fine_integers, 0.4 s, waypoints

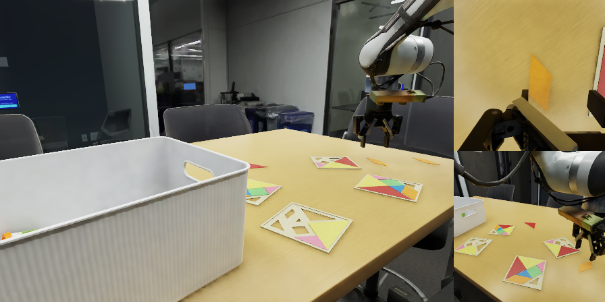R 553 -281 59, -1 1 -100, 53 85 0, 68. Camera 26 535 273, 86 -45 -26, -47 -88 -2
55343,-28099,5872,-8691,-30057,-91,6788

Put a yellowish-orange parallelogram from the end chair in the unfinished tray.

48597,-41163,3722,-8286,-30311,-114,6738
